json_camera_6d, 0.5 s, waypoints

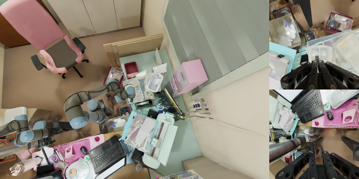R -610 366 1141, 41 18 89, -86 39 32, 22. L -29 93 1420, 0 27 96, 3 -96 27, 1. Camera 1547, 1 -27 -96
{"right": {"position": [-0.610, 0.366, 1.141], "rotation": [0.291, 0.905, -0.311, -0.864, 0.388, 0.321], "gripper": 0.022}, "left": {"position": [-0.029, 0.093, 1.420], "rotation": [-0.999, -0.033, 0.006, 0.033, -0.962, 0.270], "gripper": 0.001}}

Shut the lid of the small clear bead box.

{"right": {"position": [-0.610, 0.366, 1.141], "rotation": [0.290, 0.905, -0.311, -0.863, 0.388, 0.323], "gripper": 0.022}, "left": {"position": [-0.030, 0.096, 1.429], "rotation": [-0.999, -0.033, 0.006, 0.034, -0.962, 0.272], "gripper": 0.000}}
